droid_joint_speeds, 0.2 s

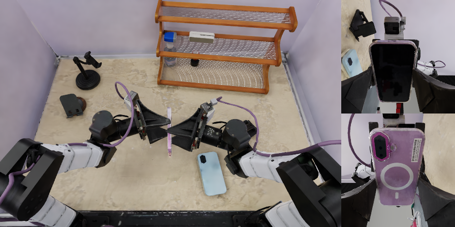R joints 28 93 26 66 -41 88, 256 -9 190, 35 94 -2, 0 -1 -100, 75. L joints -25 99 33 65 45 -90, 286 8 189, 33 -94 -2, 2 -1 100, 75. Camera -2 -17 802, 48 2 -88, 0 -100 -2

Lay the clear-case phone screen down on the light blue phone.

[-0.02, -0.01, -0.01, 0.00, -0.02, 0.00, 0.46, 0.00, 0.00, 0.00, 0.00, 0.00, -0.01, 0.00]
